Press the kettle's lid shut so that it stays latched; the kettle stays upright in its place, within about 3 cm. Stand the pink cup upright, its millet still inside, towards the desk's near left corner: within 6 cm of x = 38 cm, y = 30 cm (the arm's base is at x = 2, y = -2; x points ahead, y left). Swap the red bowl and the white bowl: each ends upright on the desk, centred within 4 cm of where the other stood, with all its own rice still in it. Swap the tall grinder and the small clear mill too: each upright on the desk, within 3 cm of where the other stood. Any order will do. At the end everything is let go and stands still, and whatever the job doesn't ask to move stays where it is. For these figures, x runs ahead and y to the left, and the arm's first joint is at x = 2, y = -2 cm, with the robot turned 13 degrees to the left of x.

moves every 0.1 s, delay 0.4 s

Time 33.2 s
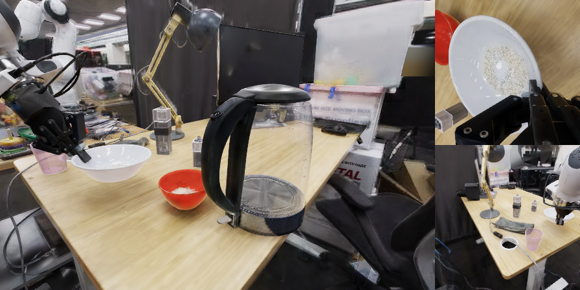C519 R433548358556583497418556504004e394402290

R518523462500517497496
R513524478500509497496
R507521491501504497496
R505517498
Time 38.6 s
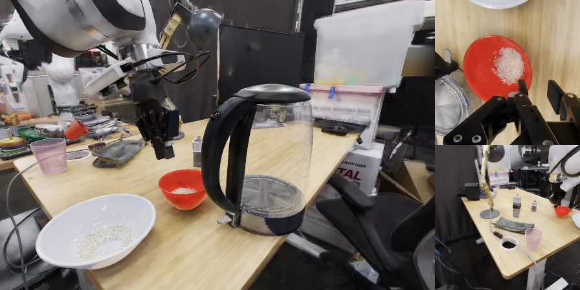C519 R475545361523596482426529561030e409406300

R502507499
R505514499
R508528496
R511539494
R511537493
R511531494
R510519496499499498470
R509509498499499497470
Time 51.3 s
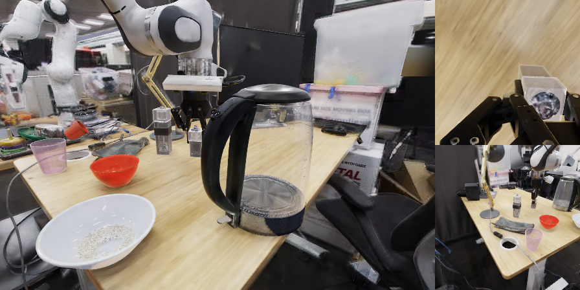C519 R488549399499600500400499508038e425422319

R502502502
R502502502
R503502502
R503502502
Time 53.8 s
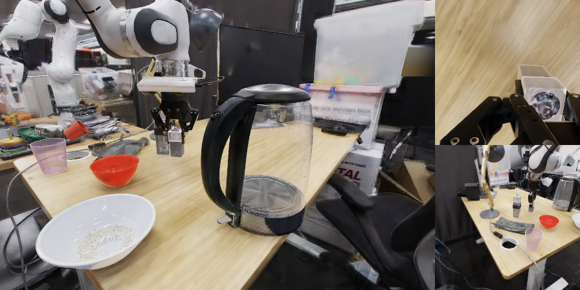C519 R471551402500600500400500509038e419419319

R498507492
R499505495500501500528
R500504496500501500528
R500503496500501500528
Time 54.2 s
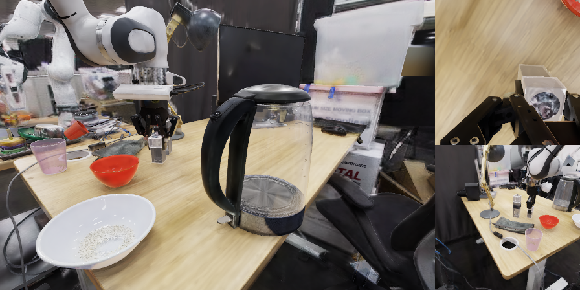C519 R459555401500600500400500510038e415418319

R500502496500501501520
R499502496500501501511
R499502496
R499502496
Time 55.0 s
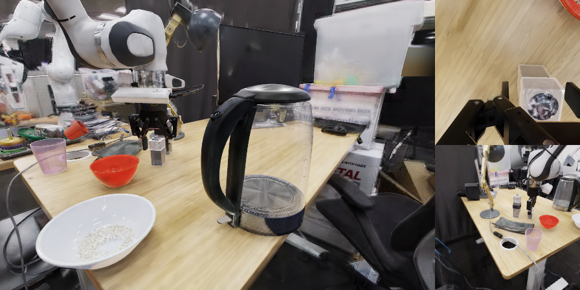C519 R459557400501600500401501510066e415418319

R498499501
hold
hold
hold
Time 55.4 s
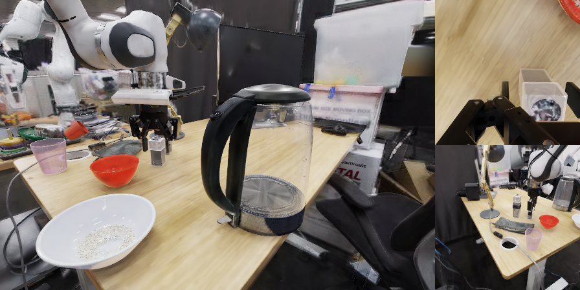C519 R459557399500600500401500511066e415418319

hold
R500491500500500500510
R500483500500500500510
R500461500500500500507
R499441499
R497424507
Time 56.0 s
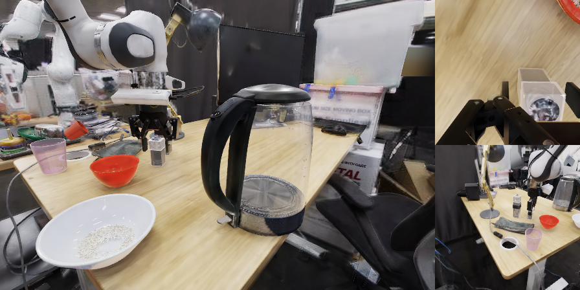C519 R459557399500600500401500511067e415417318

R496414516
R495419534
R494429548
R494453555
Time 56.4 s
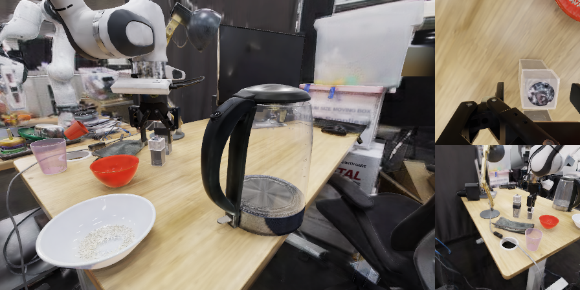C519 R459551400501600502401501511076e414415316

R496473558497500501500
R498496545496500501500
R501512533496500501500
R503515519496500501500
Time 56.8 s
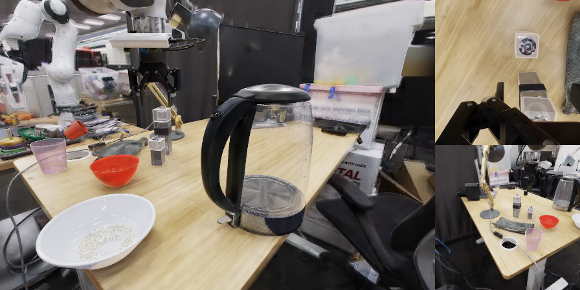C519 R459524410501600503401501511076e410411310

R503511510496500501500
R502504505496500500500
R501500503497500500500
R500498502497499500500
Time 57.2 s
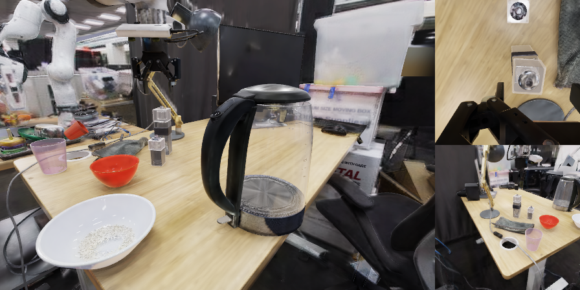C519 R457519422501600504401500511076e411414316

R500499501497499500500
hold
hold
R502502500
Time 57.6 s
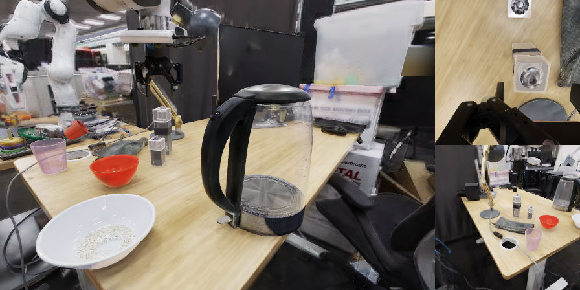C519 R458522424500600503401500511076e412416319

R502501499
R502500499
hold
hold
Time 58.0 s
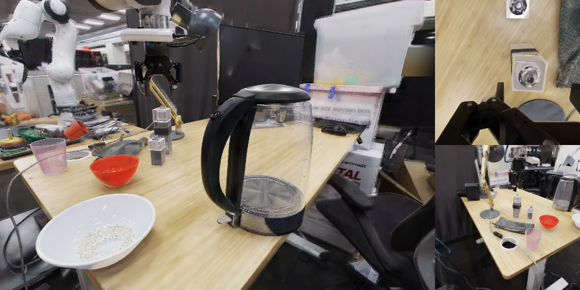C519 R457521425499600501401499511076e412417319

hold
hold
R500505500
R501510502500501500500
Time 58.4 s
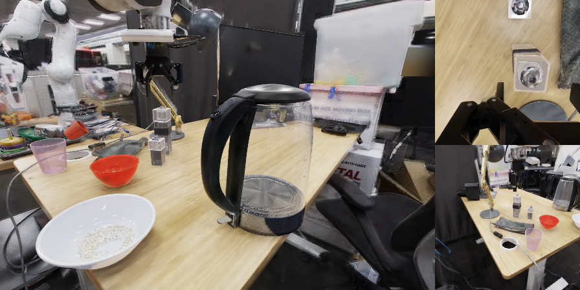C519 R458522425500600500401500511076e412418320

R501526502
R502539503500502500500
R502544504
R502544505
R501533504502502499500
R501523503503501499500
R501512503503501498460
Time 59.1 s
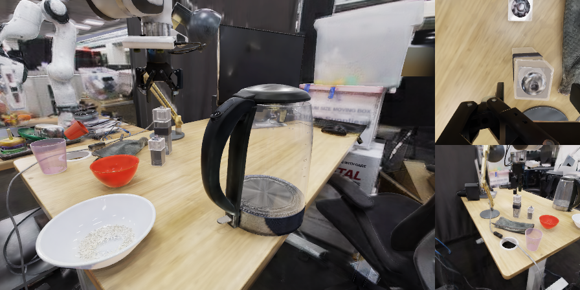C519 R458526424499600499401499511076e413419322

R501507502503501498460
R500503501503501499460
R500503501503501499460
R500498501503501499460
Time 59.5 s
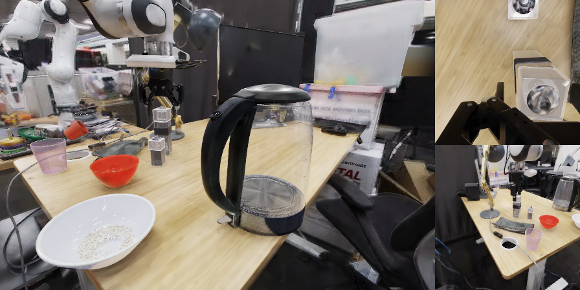C519 R458538425499600498401499511074e415423326

R501494500503501499460
R503483495502501499460
R505471491502501499460
R505467490
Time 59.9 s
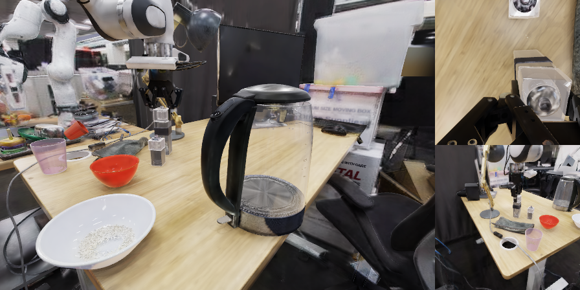C519 R458538425499600498401500511046e415423326

R503466488
R499475487
R497484488
R497491490
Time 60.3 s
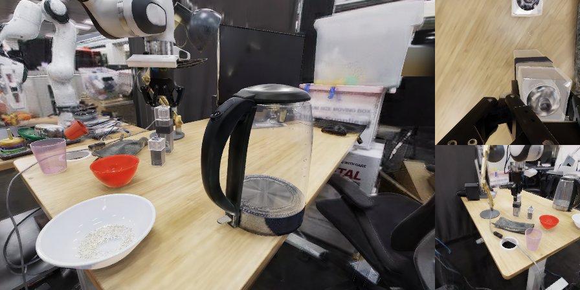C519 R460536425500600500401501512045e415423325

R497494491
R497494492
R498494493
R499494495
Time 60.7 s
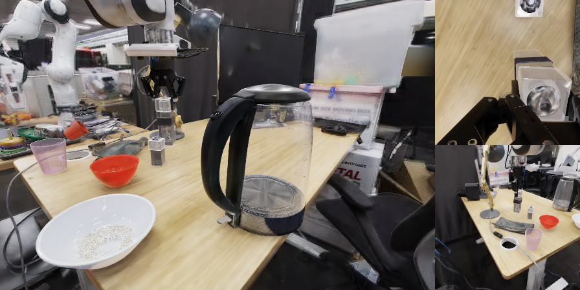C519 R461530425501600501401501513045e414420323

R499496497
R499498499
hold
R498501502
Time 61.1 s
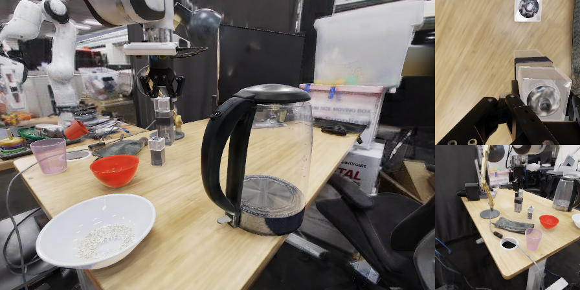C519 R461529423501600500401501513045e413419322

R499502502
R500501502
R500501502
R501501502
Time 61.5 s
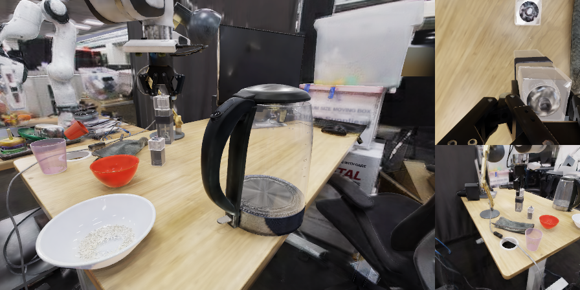C519 R461528422501600500401501513045e413418321

R500501502
R500501502
R500501502
R506501502
R512501503
R529501501
R544501499
R560503487
R569505476
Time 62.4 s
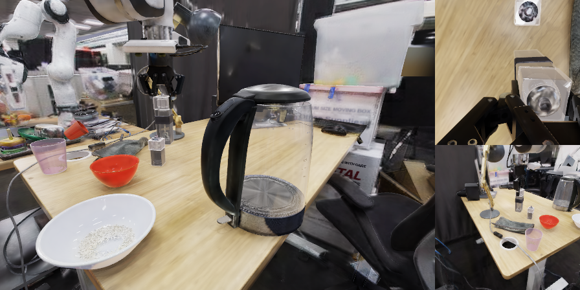C519 R461528422501600500401501512045e414418321

R563509462
R553512453
R534517457
R518520463
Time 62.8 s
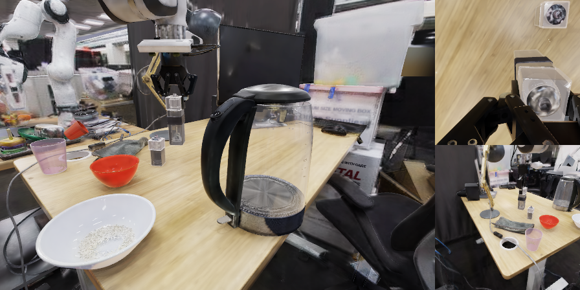C519 R473528418501600500401501512045e417419320

R505520478
R498518490
R496513498
R498508501
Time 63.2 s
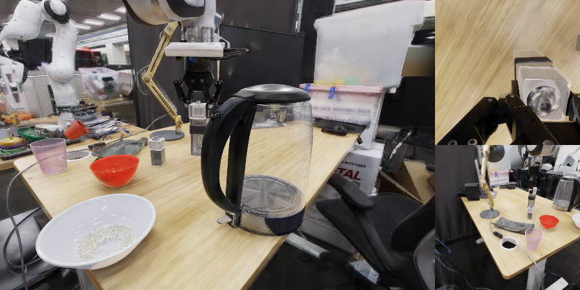C519 R490532404500600498401500512045e423420318

R499505503503500499529
R500504504503500499529
R500503504502501499529
R499503503502501499521
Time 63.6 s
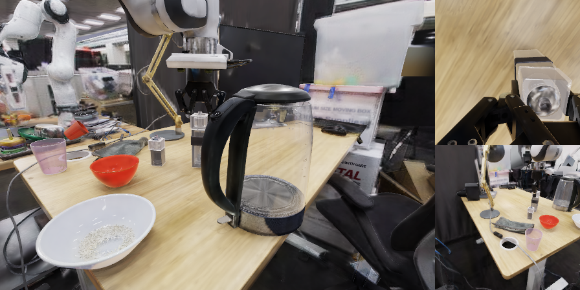C519 R491538399499600498401500512045e424420317

R499503502502501499511
R499503502
R499503502
R499503501
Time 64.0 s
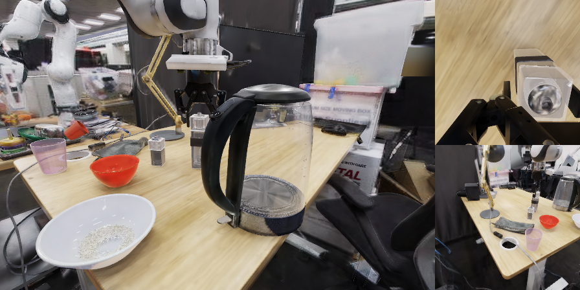C519 R491538400499600499401499512067e424420317

R499502501
hold
hold
hold
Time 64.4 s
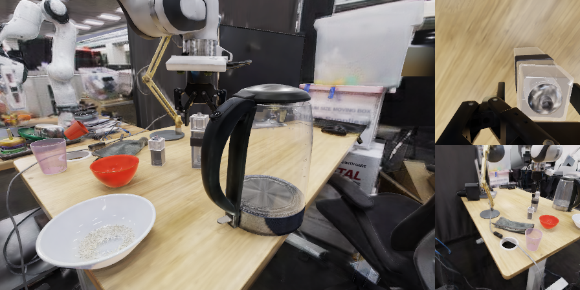C519 R491538400499600500401500512074e424420317

hold
hold
hold
hold
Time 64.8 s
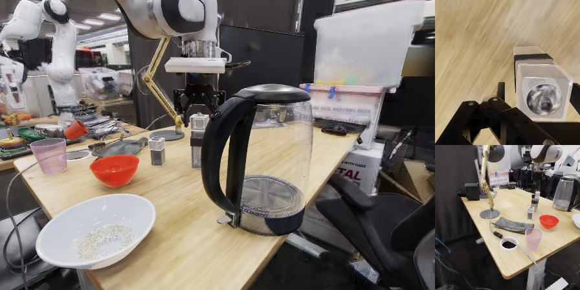C519 R491539400500600500401500513074e423420317

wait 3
R500493499
R500485499
R500470499
R499458498
R486454497
R475455498
R451468499498499501494
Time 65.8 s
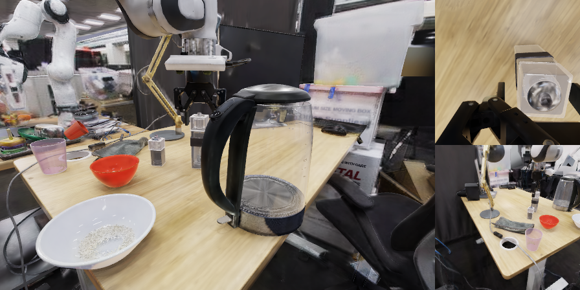C519 R491537401501600501401501513074e423419316

R431481497498500501494
R423506495497500501495
R423524494
R444540494
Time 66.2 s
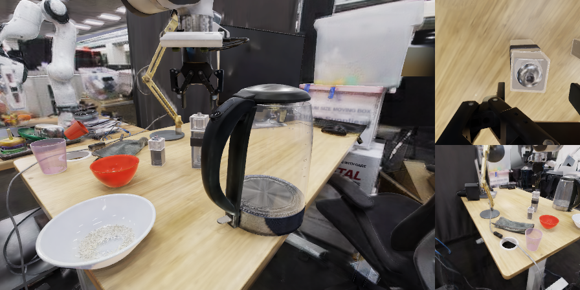C519 R488524402501600503401501512073e418415312

R465550494
R486543495
R498533497
R504519502
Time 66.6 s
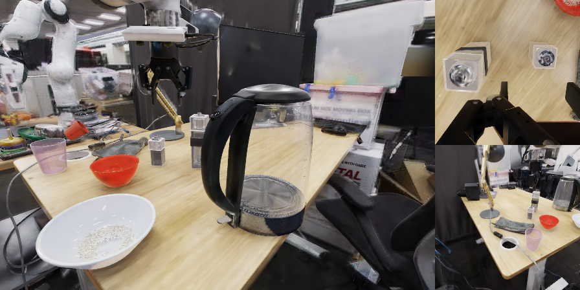C519 R465525402499600501401498510068e411410308

R505510504
R506505505
R505503505
R505503505
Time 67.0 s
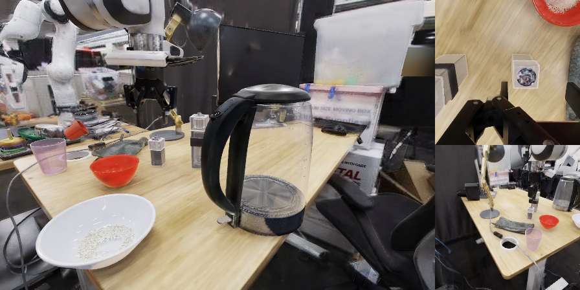C519 R457536400498600501401498510068e410410309

R505503505
R505503504
R504503504
R504502504
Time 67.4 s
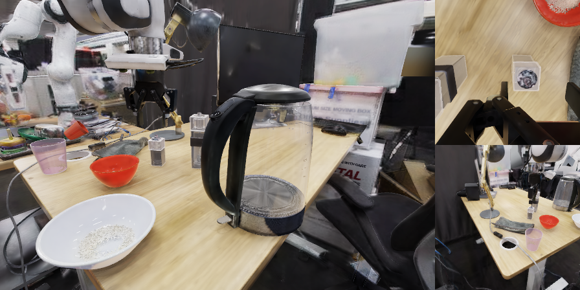C519 R457538400499600501401498511068e410411310

R503501503
R503500502
hold
hold
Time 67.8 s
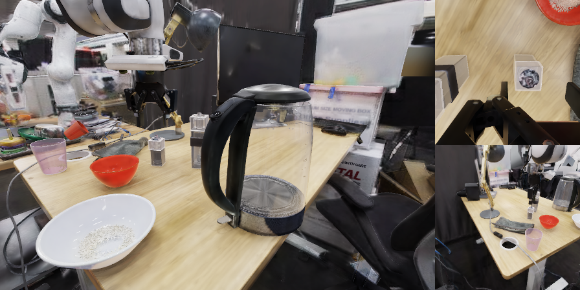C519 R458539400500600500401500511068e410411310

hold
R499499499
R499499499
R499499499
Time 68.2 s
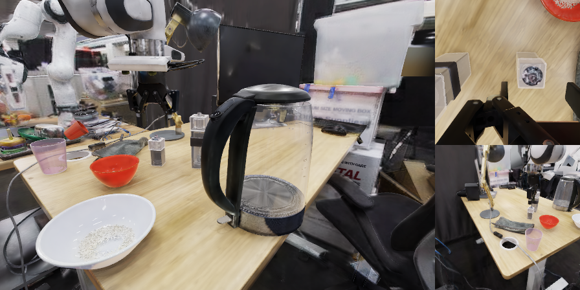C519 R459539401500600500401500511068e411412311

R499499498
R499499498
R499499498
R499499498
R500505500
R500511501
R501528502
R501543502
R502548504
R502547504
R502535504
R502524505
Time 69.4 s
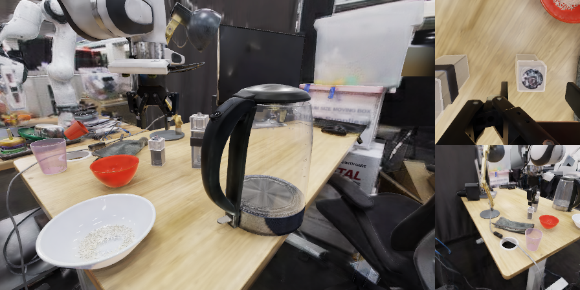C519 R459542401500600499401500511068e412413313

R503513505502500499460
R503507506502500499460
R503503506502500499460
R503502505502500499460
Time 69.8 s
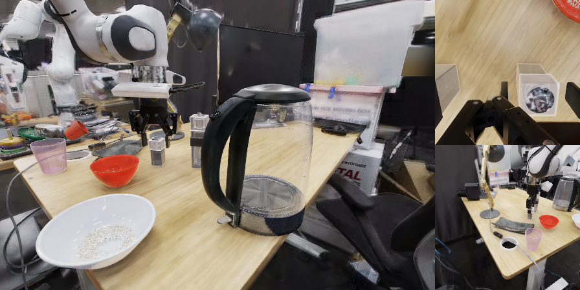C519 R459555400499600498401499511068e415417318

R502498505502500499460
R502495505502500499462
R500485507502500499462
R499475509501500499462
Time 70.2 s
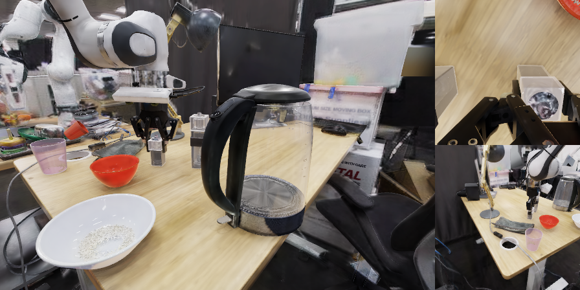C519 R459557400499600498401499511041e415418320

R498472508
R496471504
R495478500
R495485498
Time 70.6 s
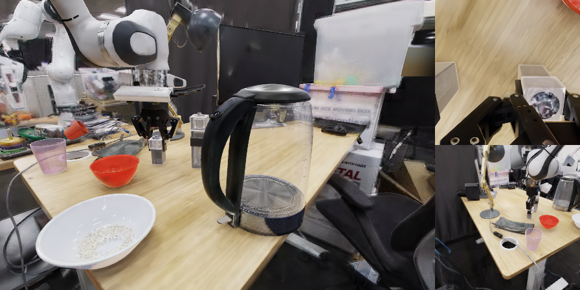C519 R459556402500600500401500511038e415418319

R495491496
R496494496
R496495496
R496495496
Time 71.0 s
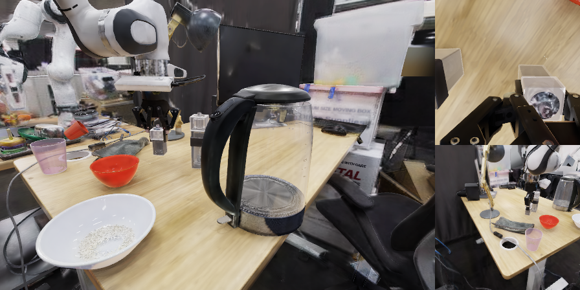C519 R460550405500600501401500511038e414417318

R497495497
R498495497
R500497497
R501499497
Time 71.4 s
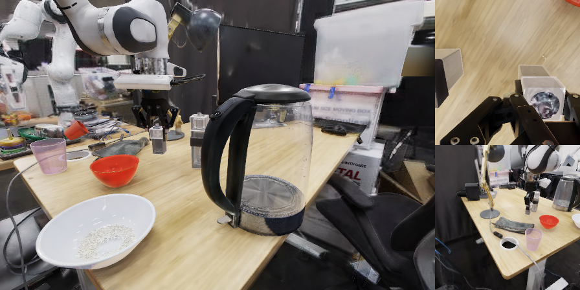C519 R459549404500600501401500511038e414416318

R501501498
R500502498
R499501499
hold
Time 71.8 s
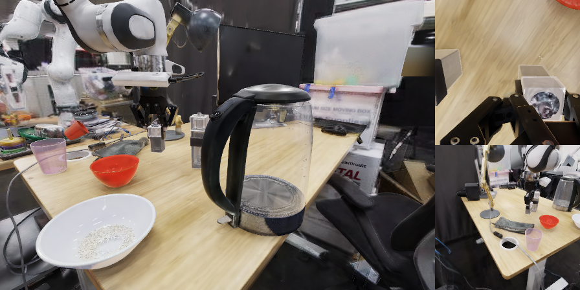C519 R458547404500600500401500511038e413416317

hold
hold
hold
hold
